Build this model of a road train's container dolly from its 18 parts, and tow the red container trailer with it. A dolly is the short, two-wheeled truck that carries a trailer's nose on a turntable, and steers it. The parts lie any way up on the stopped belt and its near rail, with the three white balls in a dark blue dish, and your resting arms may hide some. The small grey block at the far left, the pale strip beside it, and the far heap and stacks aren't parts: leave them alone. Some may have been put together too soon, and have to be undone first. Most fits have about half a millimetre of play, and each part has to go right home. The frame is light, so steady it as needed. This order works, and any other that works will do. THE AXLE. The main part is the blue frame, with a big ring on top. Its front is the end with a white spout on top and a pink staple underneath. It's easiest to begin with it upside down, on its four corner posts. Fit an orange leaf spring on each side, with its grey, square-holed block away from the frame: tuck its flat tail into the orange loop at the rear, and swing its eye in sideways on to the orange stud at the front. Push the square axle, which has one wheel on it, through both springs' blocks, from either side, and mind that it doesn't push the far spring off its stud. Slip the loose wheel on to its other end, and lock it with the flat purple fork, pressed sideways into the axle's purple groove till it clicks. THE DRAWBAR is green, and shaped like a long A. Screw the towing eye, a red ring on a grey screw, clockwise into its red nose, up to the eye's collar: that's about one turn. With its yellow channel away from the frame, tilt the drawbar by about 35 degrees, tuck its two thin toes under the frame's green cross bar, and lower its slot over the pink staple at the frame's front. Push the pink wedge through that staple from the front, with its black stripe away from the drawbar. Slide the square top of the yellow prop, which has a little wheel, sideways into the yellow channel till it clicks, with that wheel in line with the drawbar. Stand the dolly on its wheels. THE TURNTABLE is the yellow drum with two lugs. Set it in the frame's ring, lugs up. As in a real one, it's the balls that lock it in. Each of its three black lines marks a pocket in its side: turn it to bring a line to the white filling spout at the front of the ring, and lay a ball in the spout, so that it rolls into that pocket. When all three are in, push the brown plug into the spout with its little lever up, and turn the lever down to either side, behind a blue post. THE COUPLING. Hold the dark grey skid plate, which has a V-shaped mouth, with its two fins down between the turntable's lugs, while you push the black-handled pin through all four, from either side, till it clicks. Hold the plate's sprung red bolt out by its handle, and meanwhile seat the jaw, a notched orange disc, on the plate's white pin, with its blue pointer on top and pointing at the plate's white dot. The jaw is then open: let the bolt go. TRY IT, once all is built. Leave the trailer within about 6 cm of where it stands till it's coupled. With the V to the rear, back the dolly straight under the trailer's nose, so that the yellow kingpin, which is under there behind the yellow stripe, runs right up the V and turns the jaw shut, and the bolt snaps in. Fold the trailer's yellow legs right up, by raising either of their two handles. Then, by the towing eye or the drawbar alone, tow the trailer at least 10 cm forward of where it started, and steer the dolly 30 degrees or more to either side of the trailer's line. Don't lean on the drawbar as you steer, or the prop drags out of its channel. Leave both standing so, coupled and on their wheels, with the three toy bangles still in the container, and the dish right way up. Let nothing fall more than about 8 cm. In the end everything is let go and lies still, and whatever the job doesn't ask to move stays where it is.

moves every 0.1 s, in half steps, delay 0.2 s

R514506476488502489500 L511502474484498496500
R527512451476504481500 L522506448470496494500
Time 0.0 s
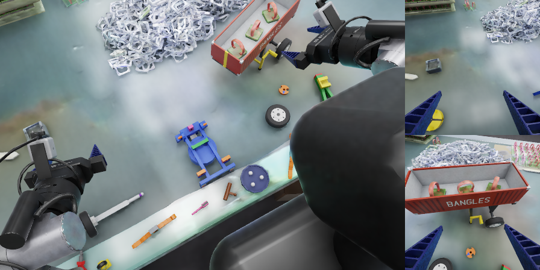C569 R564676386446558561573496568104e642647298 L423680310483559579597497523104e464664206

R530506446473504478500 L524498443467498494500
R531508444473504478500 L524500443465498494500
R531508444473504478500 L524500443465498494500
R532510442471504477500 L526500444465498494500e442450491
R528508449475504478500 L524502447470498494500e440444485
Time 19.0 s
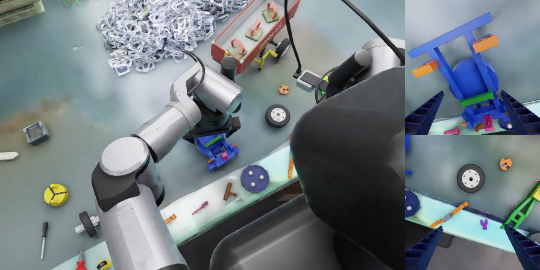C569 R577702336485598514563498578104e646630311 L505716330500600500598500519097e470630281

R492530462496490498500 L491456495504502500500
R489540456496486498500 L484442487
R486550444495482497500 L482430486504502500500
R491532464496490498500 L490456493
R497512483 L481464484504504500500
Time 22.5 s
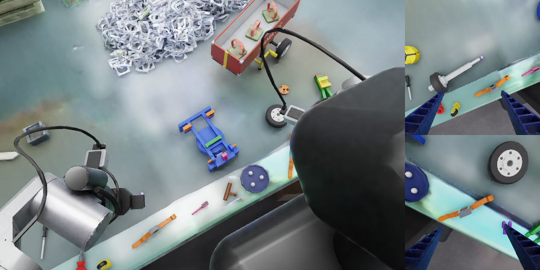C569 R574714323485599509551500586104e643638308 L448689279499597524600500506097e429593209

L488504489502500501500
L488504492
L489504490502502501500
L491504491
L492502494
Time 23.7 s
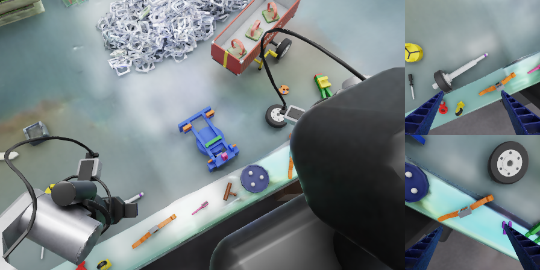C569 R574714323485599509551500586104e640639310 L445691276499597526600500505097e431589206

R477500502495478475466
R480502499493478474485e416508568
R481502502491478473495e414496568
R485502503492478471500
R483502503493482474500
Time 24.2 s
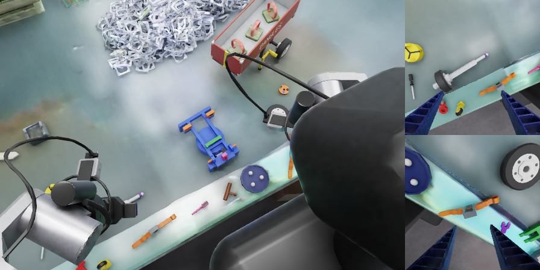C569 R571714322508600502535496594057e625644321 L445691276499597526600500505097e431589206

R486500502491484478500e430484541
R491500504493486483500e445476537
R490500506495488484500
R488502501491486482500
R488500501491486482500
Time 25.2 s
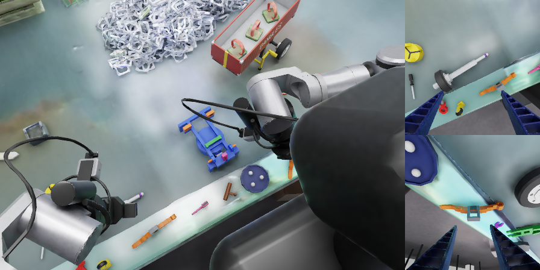C569 R566715322534594495515500599057e600640333 L445691276499597526600500505097e431589206

hold
R507516499
R513530500
R515528497e507486508
R513522497e502476514
R510518503
R509518500
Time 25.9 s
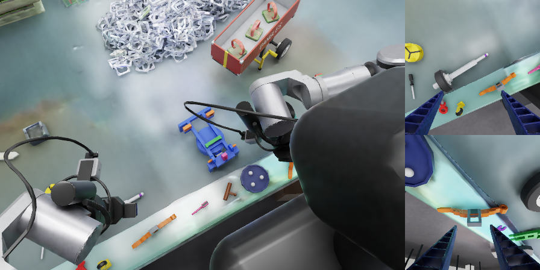C569 R568720321534594495515500599057e600639334 L445691276499597526600500505097e431589206

R506514501
R505512498e493476514
R505514498e491470518
R506512505
R506512501
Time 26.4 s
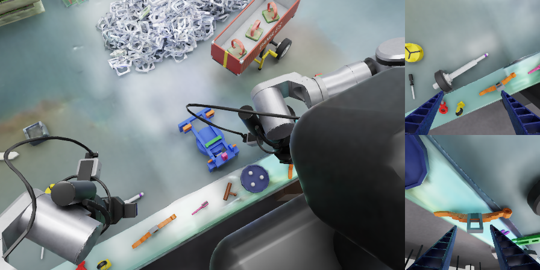C569 R570724321534594495515500599057e600637335 L445691276499597526600500505097e431589206

R502508501
R501504498e495488506
Re495488506
hold
hold
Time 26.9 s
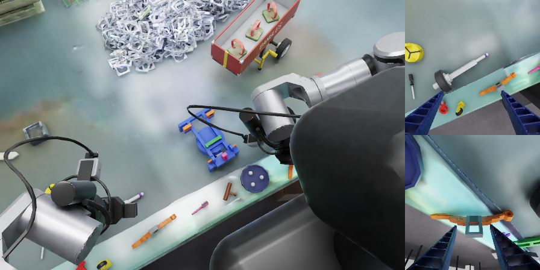C569 R570725321535594495515500599057e599635336 L445691276499597526600500505097e431589206

hold
hold
R500500500500500500460
R500500500500498500460
R500500500500498500460
R500500500500500500476
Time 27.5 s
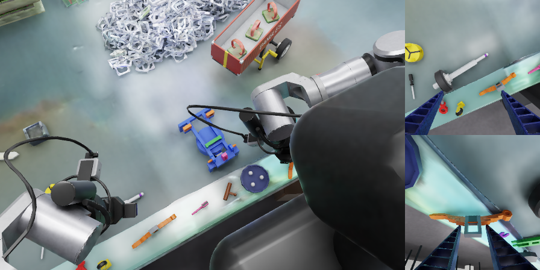C569 R570725321535594495515500599025e599634337 L445691276499597526600500505097e431589206

R500500500500500500475
R500500500500500500475
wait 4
R500470500499502502490 L525512513503514495460
R500440500501504503490 L550524525506526492460
R496454504 L538518517504518493460
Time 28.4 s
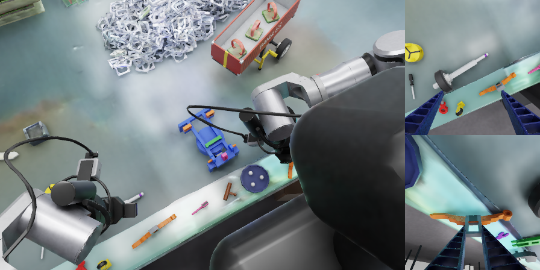C569 R571723321535594494516501599026e599632337 L446691277501596527600499501083e430591206

R489458504504512504490e501462516 L537518519505520494469
R487444503506528505490e507448517 L551524528509528491481
R489460508506518505490 L538518517504518493493
R487470504504518504490 L536518518505518494500
R483464503506530505490 L550522530509526491500
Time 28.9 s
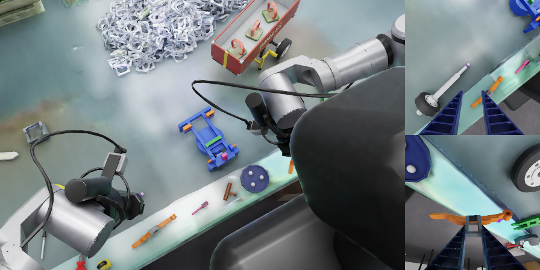C569 R569711322531595493529497596026e602623340 L457696283513595530598493481033e428598210

R475462510507534508490e509464509 L561528531513530488500
R475470510507534508490e507466508 L560528533513530488500
R474478511507534508490 L559530530512530490500
R470482510505534507490 L560528533514530489500
R468484511504536506490 L559528530516528490500
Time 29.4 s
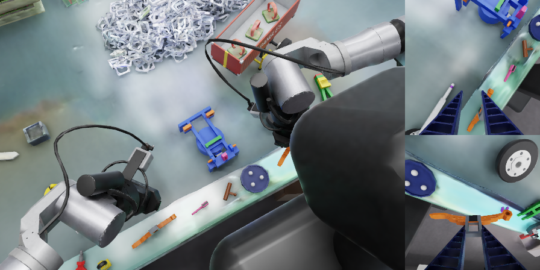C569 R564704323523597490557495582026e604618342 L471703291529589534588489454033e428608216

R468484511504536506490 L559528530516528490500e507560517
R468488511504536506490 L561528531516528490500e511562519
R468490511503534508490 L560528533516526490500
R470494511503536508490 L558528532518526491500
R470498511502536505490 L559528530520526492500
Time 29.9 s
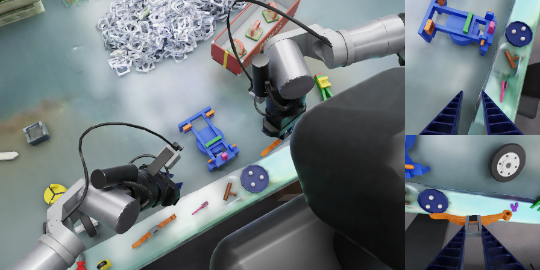C569 R556701325513598488580497559026e605616342 L487709299546580537571491430033e429622221

R481498506501520503490 L534518517512514495500
R479498505498520504490 L536518518512514495500
R472498506497530505490 L551524528519522494500
R479500505500522504490 L538518517512514495500
R480500503500522504490 L509508505
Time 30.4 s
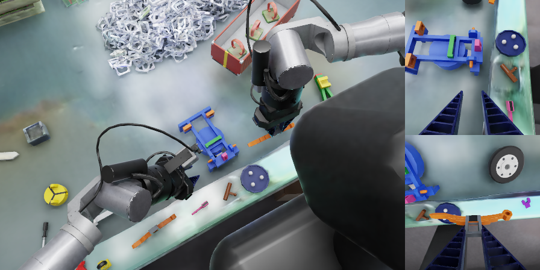C569 R550700327506599485593500536026e606616342 L500715306558571539555500417033e432630226

R472500506498532504490
R468498511497536505490
R467498508497536505490
R469498509496536504490
R469500509496534504490
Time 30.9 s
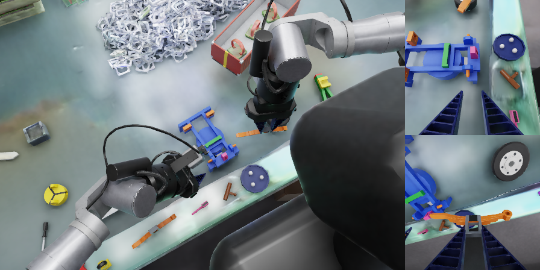C569 R543700329498599484600504508026e606617341 L501716307559571539554501416033e433634228

R469502509496536504490
R468502506493536505490
R470500507493534505490
R470502507492534503490
R470502507492536503490e500522496
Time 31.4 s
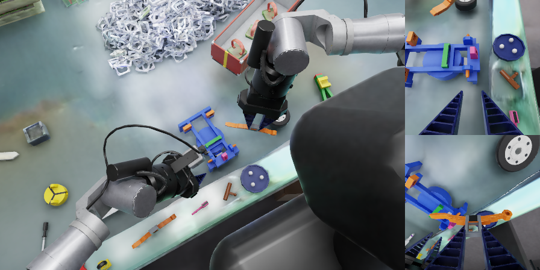C569 R535701331488598481597507475026e607620341 L501716307559571539554500416033e433634228

R469504509491536504490e504524493
R472504506491534504490
R477504506492532503490
R485502503495520502490
R487504503495518502490
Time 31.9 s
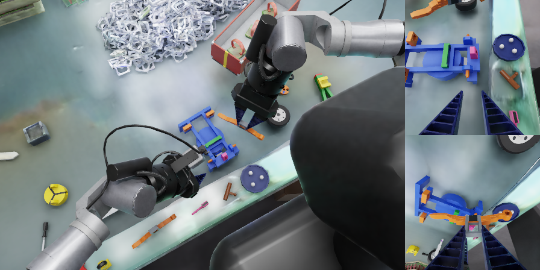C569 R528702333479596479584506446026e607623340 L501716306559571539554500416033e433634228

R486504502492522503490
R487506503492522503490
R489506504492524503490
R490506502492526503490
R492506503493522501490
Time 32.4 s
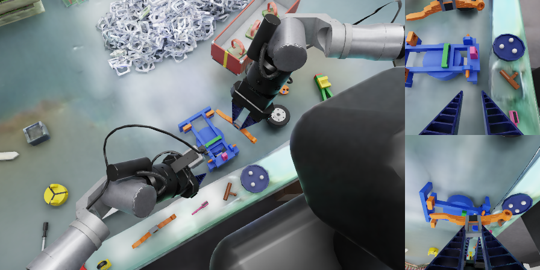C569 R525703334474594478571504430026e608625339 L501716306559571539554500416033e433634228

R496502500496510500490
hold
hold
hold
hold
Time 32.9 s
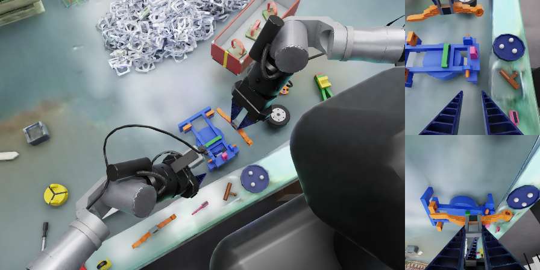C569 R524704334471593478564502423026e610626338 L501716306559571539554500416033e434634228

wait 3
L510512507
L518520514
L521520513
L514516512
L510510507
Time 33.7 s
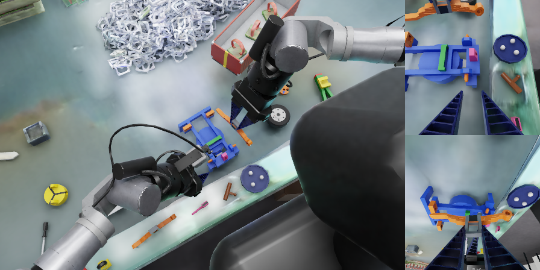C569 R524704334471593477564501423026e609626338 L504719308559571539555500416033e435637230

L505508507
L507508508
L507508508
L506508505
L506508505
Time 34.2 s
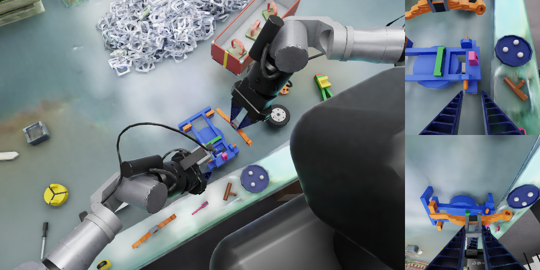C569 R524704334471593477564501423026e609626338 L506722310559570539554500416033e437639232

L506508505
L504506504
hold
hold
hold
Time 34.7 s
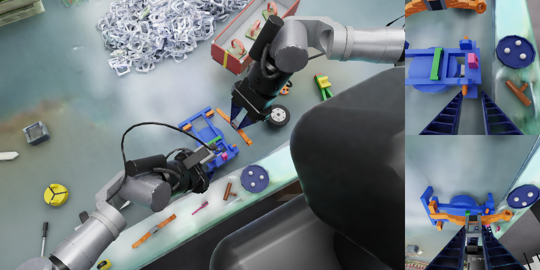C569 R524704334471593477564501423026e609626338 L508724311559571539555500416033e438641233

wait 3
L499500502498500499468
L500500500498500499468
L500500500500500500482
L500500500500500500481
L501500498500500500481
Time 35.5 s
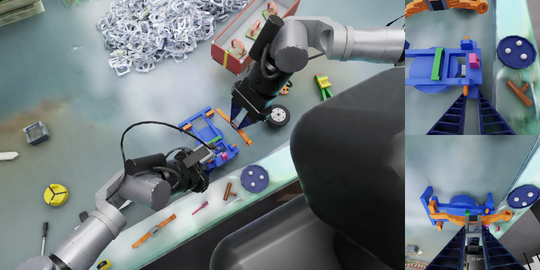C569 R524704334471593477564501423026e609626338 L507723311559571539555500416020e438641234

hold
hold
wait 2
R493514496
R486524493503502499490
R487526491
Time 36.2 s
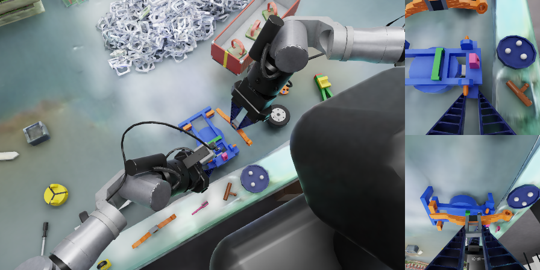C569 R523704334471593478564502423026e609627338 L508723311559571539555500416020e438641233

R495516493
R497514496
R498516499
R498516499
R498516499
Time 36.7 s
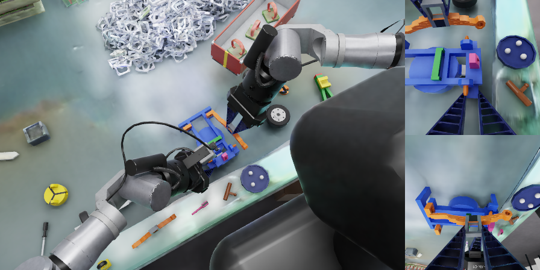C569 R521709332471593479564502423026e607629338 L508723311559571539555500416020e438641233

R498514499
R498514499
R498514499
R501508498
R502504501
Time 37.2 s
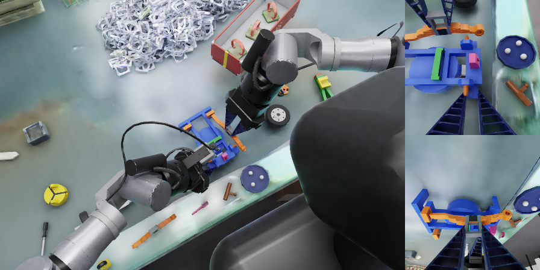C569 R520712332471593479564502423026e606631337 L508723311559571539555500416020e438641233

hold
hold
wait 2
R500502500501502498490
hold
hold
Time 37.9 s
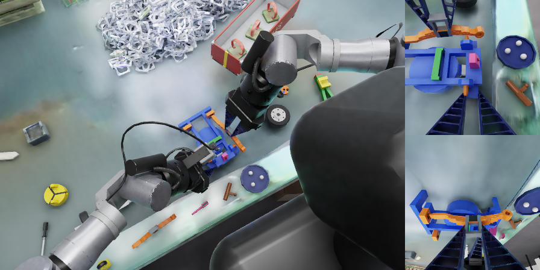C569 R521713333472594479563502422026e606631337 L508723311559571539555500416020e438641233

hold
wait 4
R500500500499500497490
R498500499
hold
hold
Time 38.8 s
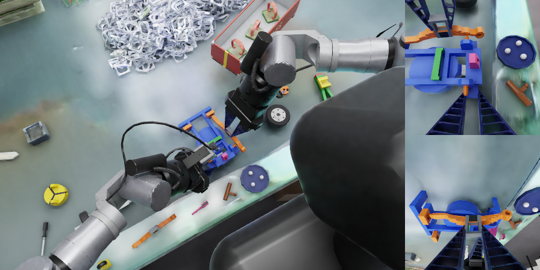C569 R520713332473594479563501423026e605631337 L508723311559571539555500416020e438641233

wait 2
R498500504
R494498508
R492498512
R495498506
R495498506
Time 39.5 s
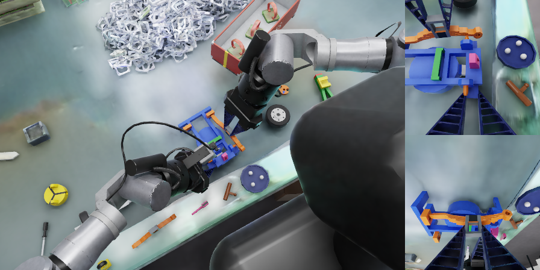C569 R520713333473594479563501422026e604631337 L508723311559571539555500416020e438641233

R491498509
R489498512
R494498508
R500500500
R500500500
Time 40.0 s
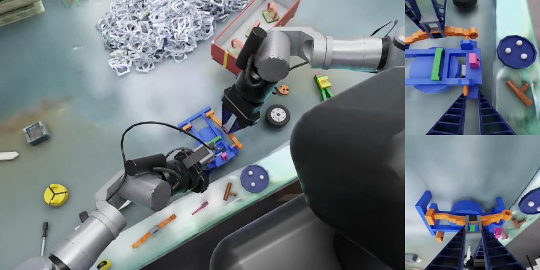C569 R518713335473594479563500422026e602631338 L507723311559571539555500416020e438641233

hold
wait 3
R496500504
R493498510
R493498510
R493498510
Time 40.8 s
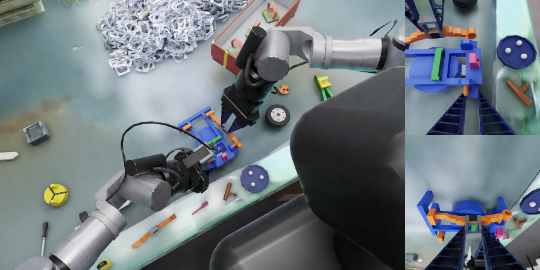C569 R518713336473594479563501422026e601631338 L507723311559571539555500416020e438641233

R493498510
R494498508501498503490
R496498504
hold
hold
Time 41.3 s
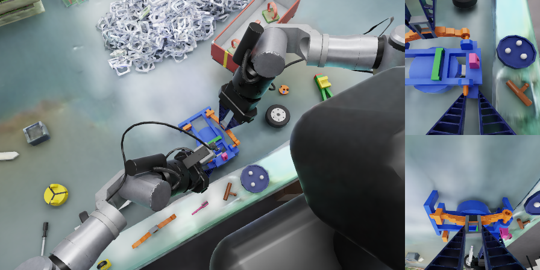C569 R516713337472594479564501423026e600631338 L507723311559571539555500416020e438641233

hold
hold
R499498497
R503498495501502498490
R503498495
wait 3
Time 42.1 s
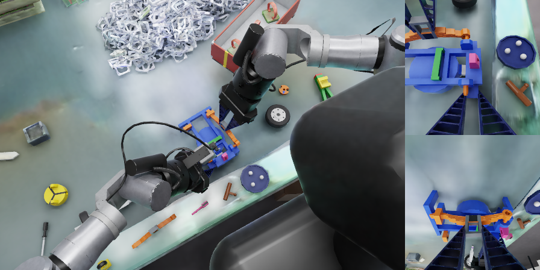C569 R517713337473594479563501422026e600631338 L508723311559571539554500416020e438641233

hold
hold
hold
hold
R501498498
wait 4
R496500498499510502490
R492500494499520502490
R492500494500518500490
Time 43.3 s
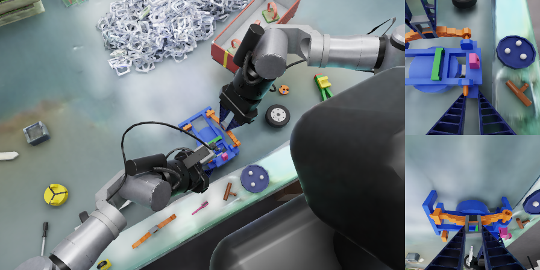C569 R516712336472594480561501421026e601631338 L508723311559571539555500416020e438641233

R497500496500508500490
hold
hold
hold
hold
